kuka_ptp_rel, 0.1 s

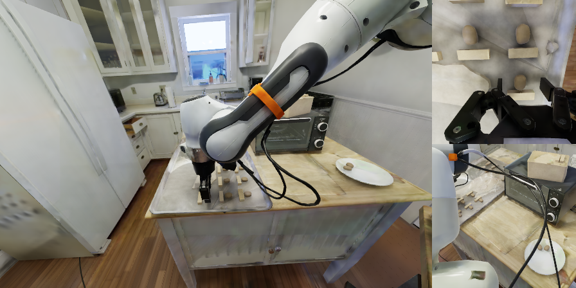R joints 7 45 22 -93 -22 133 -12, 612 302 31, -1 0 -100, -79 62 1, 65. Camera 298 483 428, 71 -53 -47, -63 -78 -7

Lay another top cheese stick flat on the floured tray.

PTP_REL {A1 -1.72, A2 -2.44, A3 0.70, A4 -1.23, A5 0.78, A6 -1.06, A7 -2.06}
GRIP(66.1)
